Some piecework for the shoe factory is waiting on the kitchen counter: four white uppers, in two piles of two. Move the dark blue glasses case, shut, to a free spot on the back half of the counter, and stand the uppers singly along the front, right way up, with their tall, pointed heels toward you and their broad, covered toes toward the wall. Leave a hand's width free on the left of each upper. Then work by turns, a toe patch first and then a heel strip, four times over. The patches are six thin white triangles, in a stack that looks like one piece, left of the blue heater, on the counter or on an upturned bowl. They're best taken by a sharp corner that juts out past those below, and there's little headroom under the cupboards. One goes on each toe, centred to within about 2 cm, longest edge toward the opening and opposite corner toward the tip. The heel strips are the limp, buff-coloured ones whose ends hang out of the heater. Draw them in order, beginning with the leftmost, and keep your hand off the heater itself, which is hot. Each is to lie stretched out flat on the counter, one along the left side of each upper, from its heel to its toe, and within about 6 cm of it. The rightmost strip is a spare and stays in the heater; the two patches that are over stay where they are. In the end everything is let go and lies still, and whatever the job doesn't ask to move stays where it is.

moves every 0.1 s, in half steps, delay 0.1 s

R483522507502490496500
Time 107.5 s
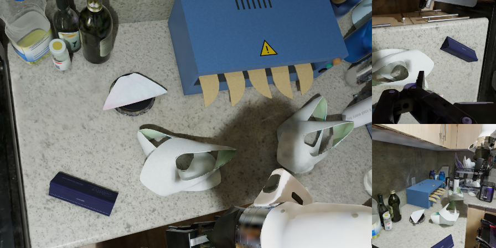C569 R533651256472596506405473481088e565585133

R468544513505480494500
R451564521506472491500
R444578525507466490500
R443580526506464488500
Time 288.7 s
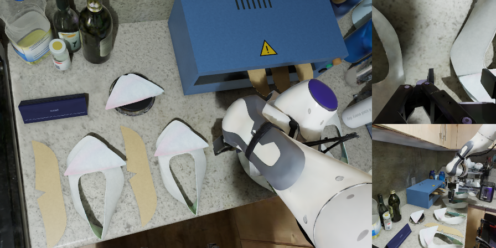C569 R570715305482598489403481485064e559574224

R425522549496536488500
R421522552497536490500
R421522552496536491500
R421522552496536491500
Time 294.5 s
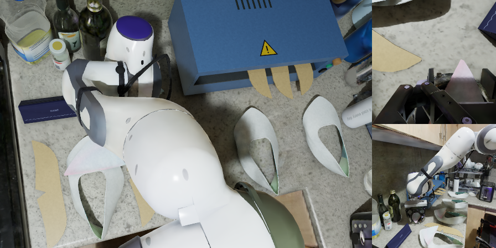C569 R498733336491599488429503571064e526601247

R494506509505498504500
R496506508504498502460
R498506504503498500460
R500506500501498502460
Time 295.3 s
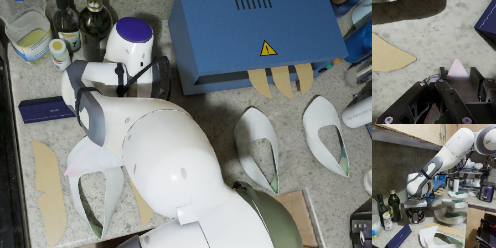C569 R497734337490599490428500570036e526601248

R502500499500500500464
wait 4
R502472499
R502446499
R502418499
R501396494
R506412488
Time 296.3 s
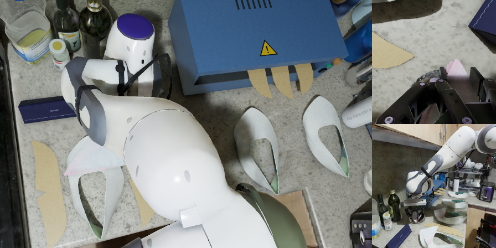C569 R496728339489599492428498570036e527599246

R508438484
R512466482497500495490
R512484482495500493490
R510490483495500493490
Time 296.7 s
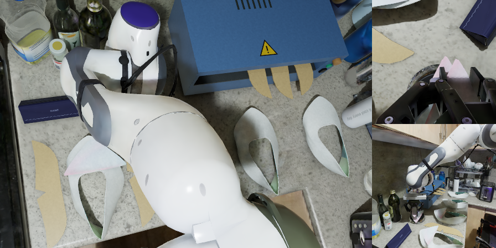C569 R496721338488599492429497570036e528595244

R508488487495500493490
R506486491497500495490
R504486495
R503490498
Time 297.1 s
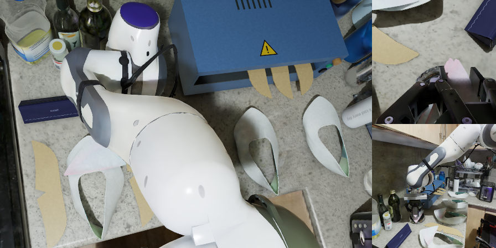C569 R497721337489599490428499569036e528595243

R503496500
hold
hold
R500504500
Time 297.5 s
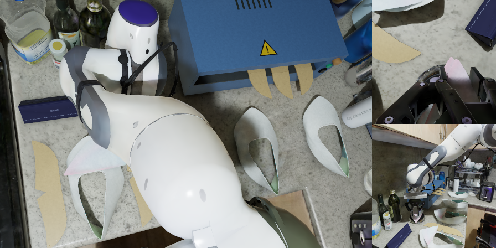C569 R497720337490599490428500570036e528594243

hold
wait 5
R521502485
R543502467500502500490
R563500450
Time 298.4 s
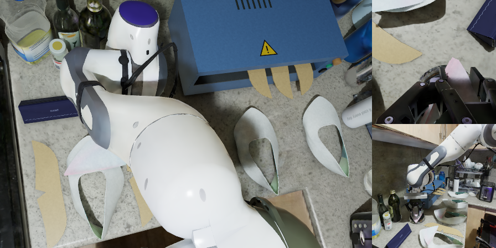C569 R499721335491599489429501570036e528593242

R573494440504502502490
R575488434
R576486431503500505490
R575484429503500505490
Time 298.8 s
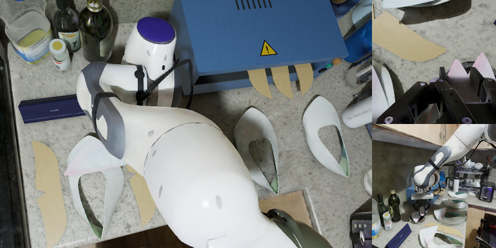C569 R510722327492599488431503572036e531588238

R575484429505500507490
R575486434505500507490
R576486438505500507490
R580486447505502507490
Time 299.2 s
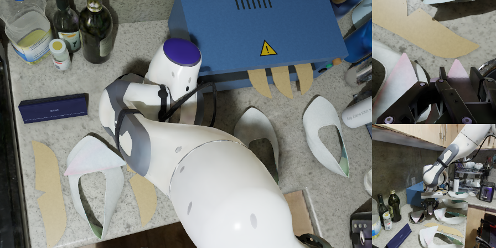C569 R522721317492599488432503574036e536582233

R583486455505502507490
R586486465505502507490
R587488474506502508490
R588488486507502507490
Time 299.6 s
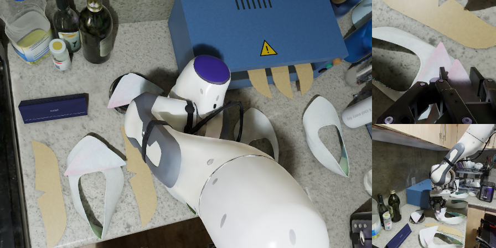C569 R535721311491599487434504575036e541579229

R589490493507502507490
R587490504507504507490
R587490511506504508490
R586490517506504508490
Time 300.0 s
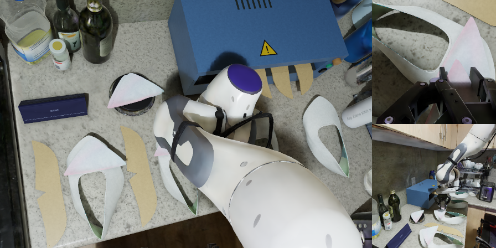C569 R550720310491599488436503577036e545577228

R586492520505504507490
R586492524505504507490
R584492528503504508490
R583494534503504508490
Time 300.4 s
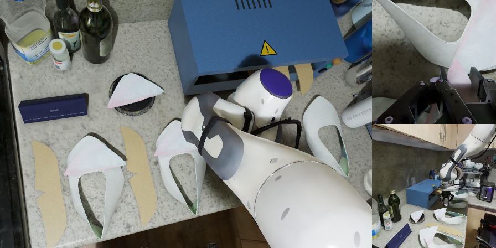C569 R564719310490599490439502579036e549578229

R586498537501502509490
R587502543500502507490
R589506545500502507490
R587508549502502506490
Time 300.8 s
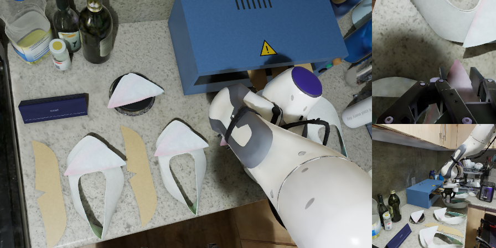C569 R577718313489599490441502581036e553579232

R578510547502502506490
R560510543502502506490
R541524537502500506490
R525534531502498506490
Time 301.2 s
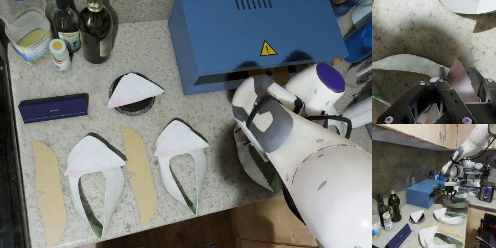C569 R588719316488599490444502583036e555582236

R515540528502498506490
R511538526502498506490
R510534527505498507490
R507524527505498507490
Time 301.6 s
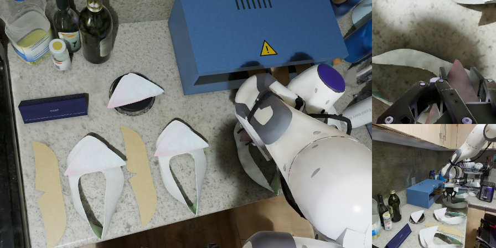C569 R590724316488599488444503583036e556585239

R506522525506498505490
R503522525506498505490
R500524524506498505490
R501526526506498505490
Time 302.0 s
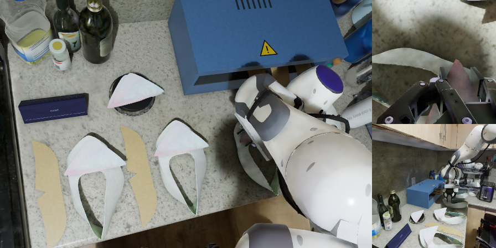C569 R591726316487598488444503583036e556587241

R501522526508496504490
R503516528508496504490
R503512528508498504490
R503508528508498504490
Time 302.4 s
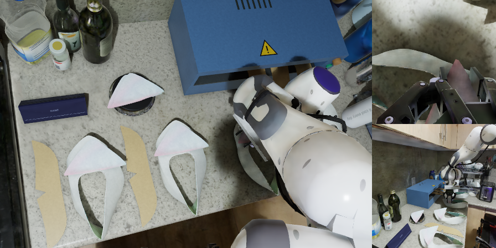C569 R591728316488598487444503582036e556588242

R503508528508498504490
R501508526508498504490
R502508520508498504490
R502508513
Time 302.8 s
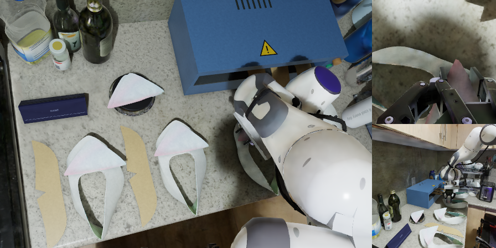C569 R591728319486599490443500582036e556588243

R502504506
hold
hold
hold
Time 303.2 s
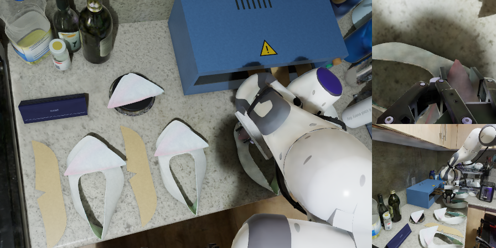C569 R591729320486599491443499582036e557589243

hold
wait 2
R499498498500500500517
R499498498500500500517
R499498498500500500517
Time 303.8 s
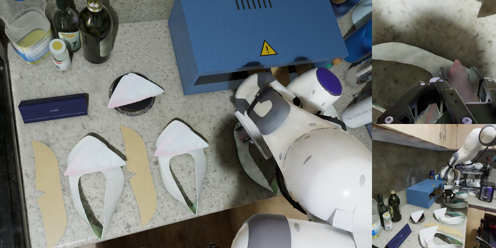C569 R591729320485599491443499582043e557589243

R499498498500500500510
hold
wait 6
R494472495
R487446489
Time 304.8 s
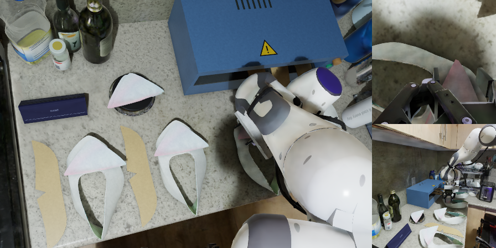C569 R591729320485599492443499582053e557588242

R490432497503488500509
R497428500506478501509
R509444506510464500506
R520462508512456499500
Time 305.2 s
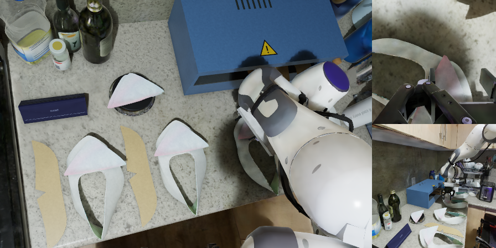C569 R589719323485599497437493577062e557585239

R525478511513452498500
R529486516513450498500
R529490523515450497500
R528488532516450496500
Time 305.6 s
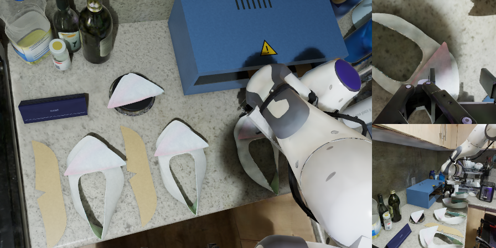C569 R592716326485599501420488559062e558584237

R528488536518450494500
R528486539518448494500
R526486540518448494500
R528486542518450494500
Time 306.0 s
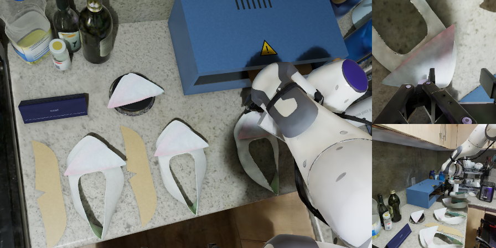C569 R596714331487599507408485535062e561584237

R528488542520450493500
R527490545520450493500
R526490543520450493500
R525492546520452493500
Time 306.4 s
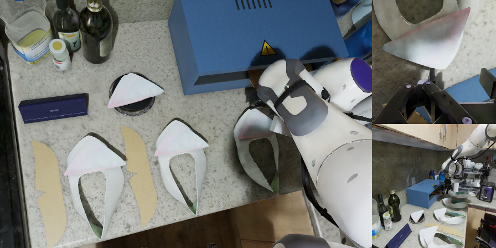C569 R599712336488598514401486509062e563584237

R525494546519452492500
R527494547520452490500
R520502538514466492500
R520504538513468493500
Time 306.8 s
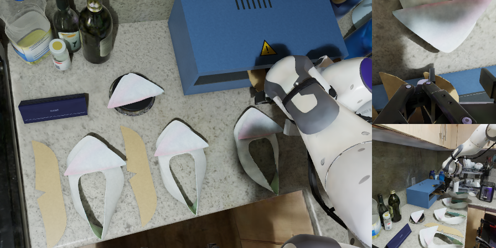C569 R602709341488597520401491486062e565584237

R518506536511470492500
R518506536511470492500
R517508530508480494500
R515508528507482495500
